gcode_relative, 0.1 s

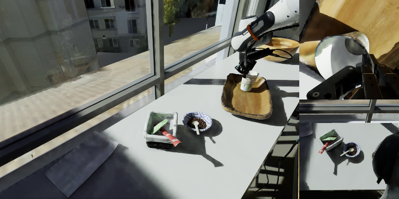R 421 -558 125, -15 -14 -98, 61 76 -20, 7. Camera 320 559 641, 50 -66 -56, -82 -57 -5

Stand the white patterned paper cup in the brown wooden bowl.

G91 G1 X-0.2 Y0.2 Z-1.7
